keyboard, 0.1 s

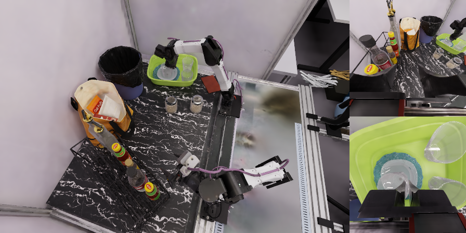R -21 885 946, 12 79 61, 96 7 -28, 7. L -20 628 183, -75 9 65, 65 -1 76, 69. Camera 972, 0 86 52, 100 0 0

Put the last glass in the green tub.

R> x7
